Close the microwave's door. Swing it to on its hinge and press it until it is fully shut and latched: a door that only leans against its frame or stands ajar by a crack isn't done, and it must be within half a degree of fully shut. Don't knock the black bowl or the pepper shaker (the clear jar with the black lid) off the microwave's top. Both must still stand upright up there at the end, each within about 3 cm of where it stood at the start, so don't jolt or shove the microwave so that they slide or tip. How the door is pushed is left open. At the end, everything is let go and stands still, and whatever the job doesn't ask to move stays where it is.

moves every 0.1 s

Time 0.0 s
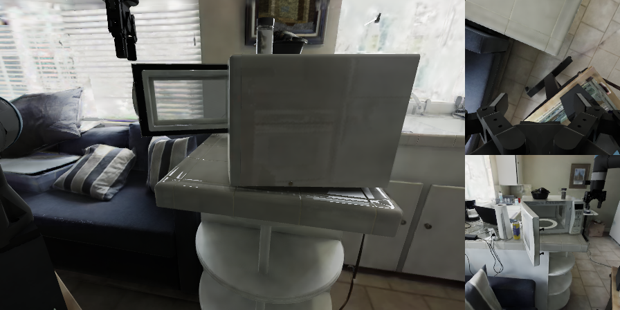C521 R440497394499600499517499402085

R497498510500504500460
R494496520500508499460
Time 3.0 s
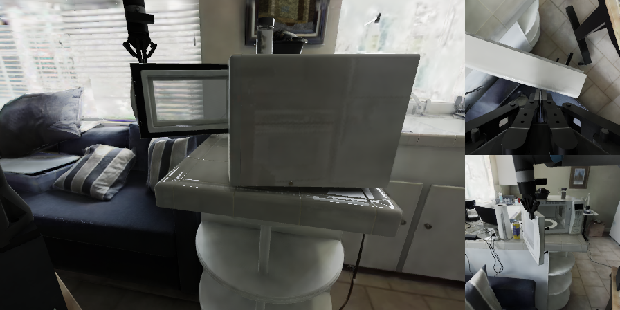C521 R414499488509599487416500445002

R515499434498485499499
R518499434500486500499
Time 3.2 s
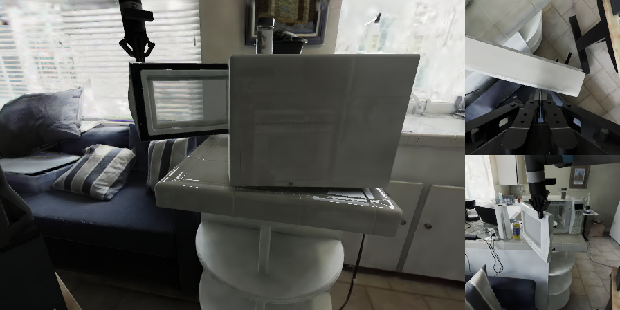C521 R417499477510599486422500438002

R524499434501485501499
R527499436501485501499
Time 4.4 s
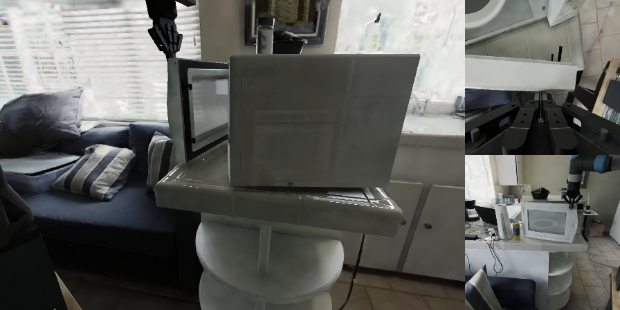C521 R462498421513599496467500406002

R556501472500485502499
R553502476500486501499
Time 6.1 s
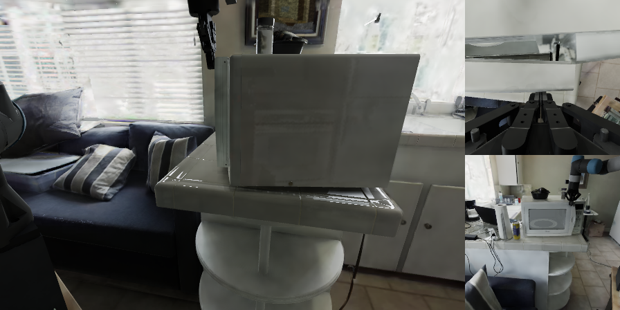C521 R488499411512599499491500400002

R518500499500496500499
R516500499500497500499
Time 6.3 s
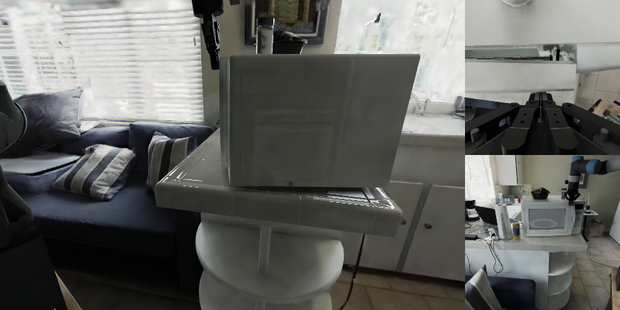C521 R491499411512599499494499400002

R515499499500497500499
R510499499
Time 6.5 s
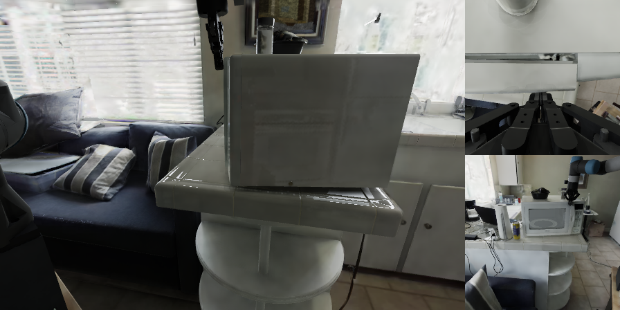C521 R493499411511599499495499400002

R507499500
R504499500
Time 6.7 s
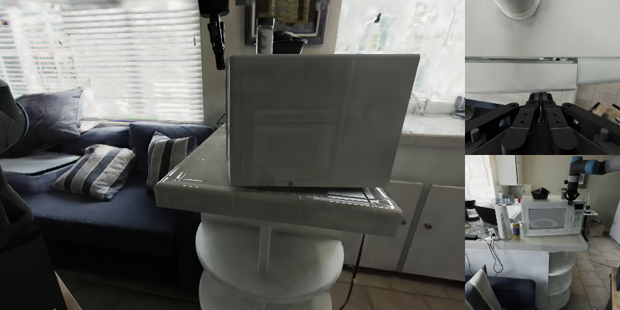C521 R493499410511599499496499400002

R503499500
R497497500501500499540
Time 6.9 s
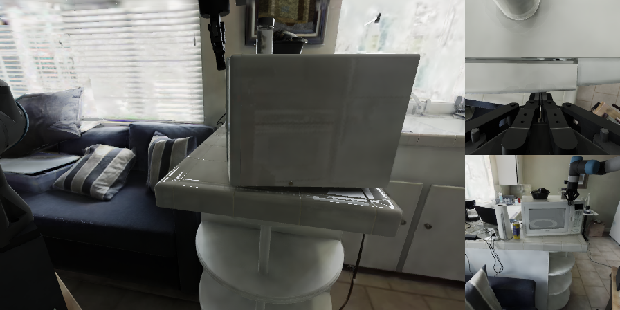C521 R494499410512599499496499400002

R491495500501500499540
R480487501501500500540
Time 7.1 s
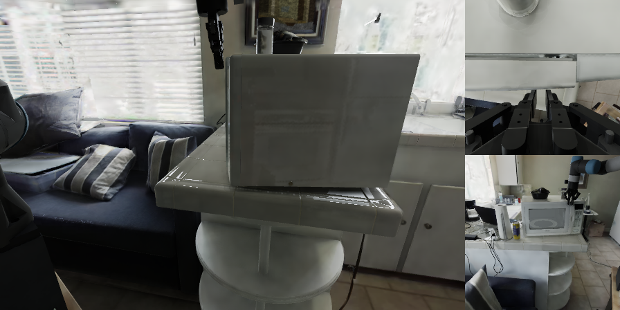C521 R492498410512599499496500400020

R473480501500500500540
R470472501500500500540
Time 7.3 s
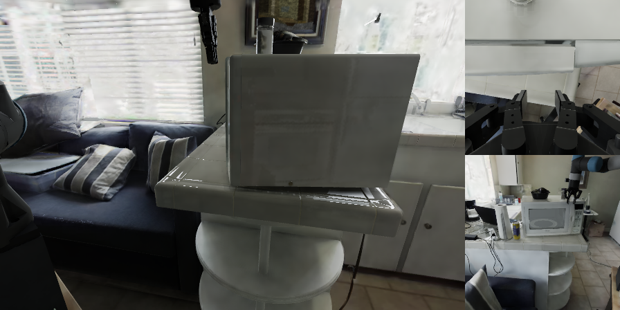C521 R487495411511599499496500400044

R473468501500500499540
R481471501500500499535
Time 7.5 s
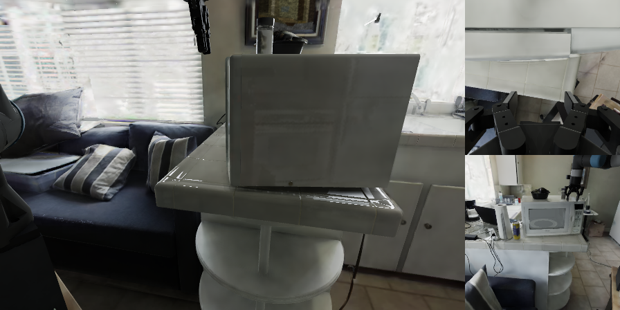C521 R483491411512599499496500400062

R486477500500500500524
R493488500500500500512
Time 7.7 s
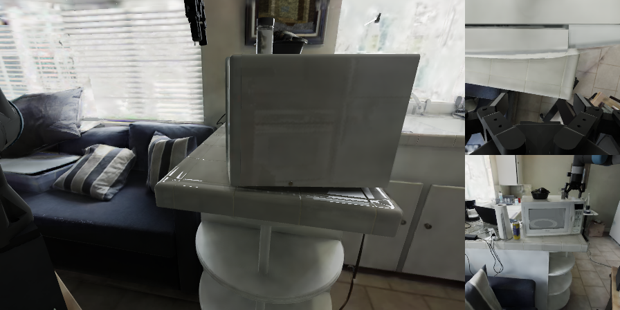C521 R480486411512599499496500400085

R496493500
R499498500
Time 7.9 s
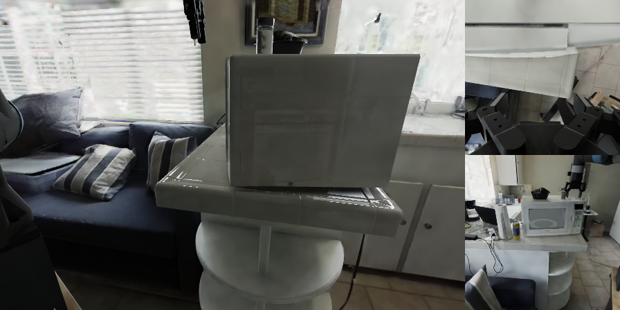C521 R480485411512599499496500400085

R499498499
R499498500
R499498500
hold
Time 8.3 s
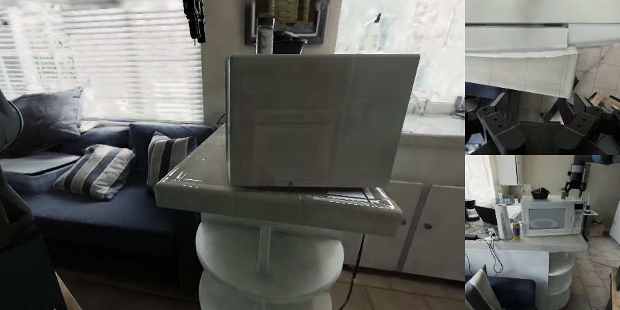C521 R480485411512599499496500400085

hold
hold
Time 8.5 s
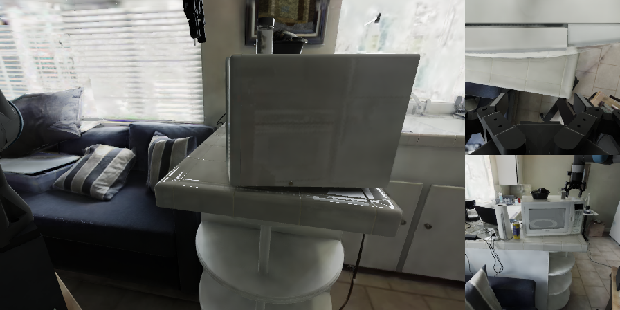C521 R480485411512599499496500400085

hold
hold
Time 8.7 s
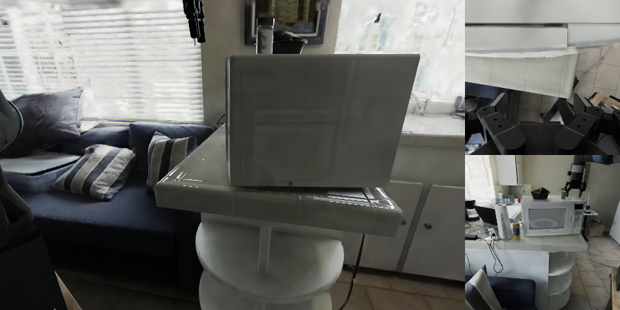C521 R480485411512599499496500400085

hold
hold
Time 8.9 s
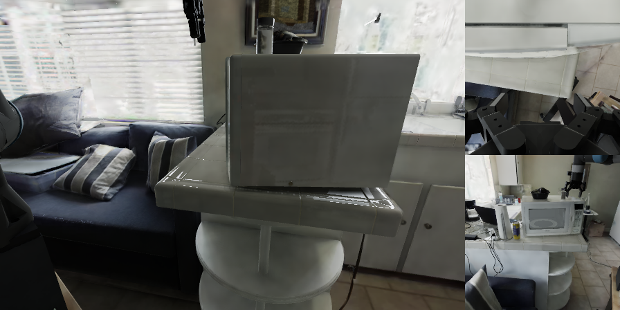C521 R480485411512599499496500400085

hold
hold
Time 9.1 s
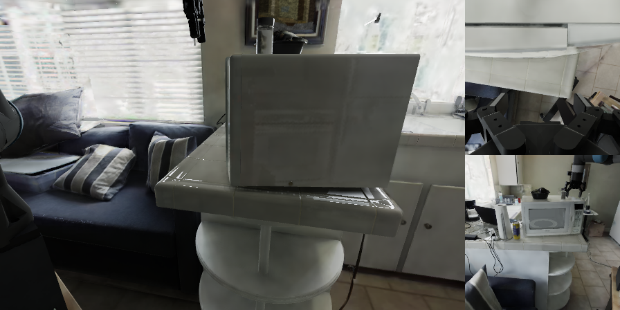C521 R480485411512599499496500400085

hold
hold
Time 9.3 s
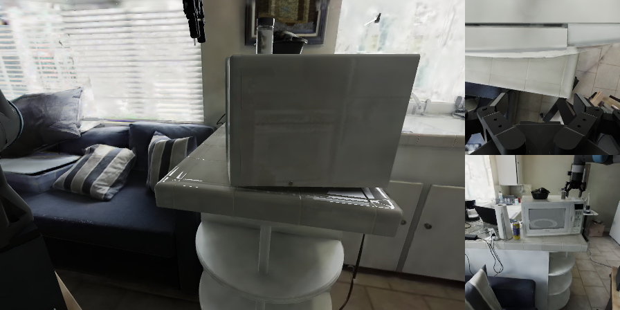C521 R480485411512599499496500400085

done
